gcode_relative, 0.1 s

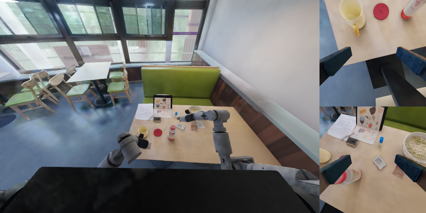R 572 -207 240, 60 22 -77, 34 -94 -1, 94. L 349 121 193, 34 -9 -94, -27 -96 0, 94. Base. Camera 57 1 843, 73 0 -68, 1 -100 1

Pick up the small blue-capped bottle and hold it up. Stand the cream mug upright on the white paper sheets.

M100 (base) 5.0 0.2 0.0
